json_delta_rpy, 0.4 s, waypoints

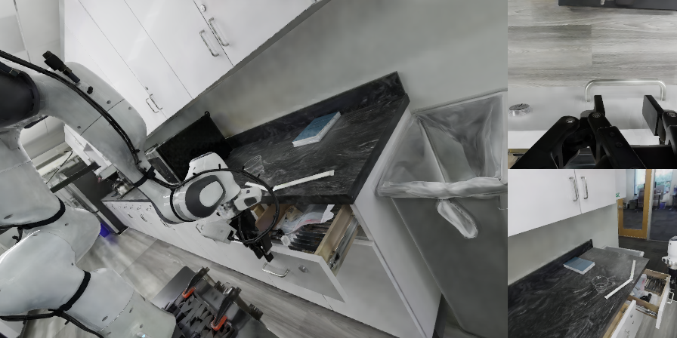R 344 -100 -57, -9 -1 -100, -3 100 -1, 42. Camera 120 -692 382, 50 81 -30, 62 -58 -53

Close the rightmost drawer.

{"arm": {"position": {"x": 63.3, "y": -0.2, "z": -9.9}, "rotation": {"roll": 0.8, "pitch": -8.6, "yaw": 1.3}, "grip": 0.48}}
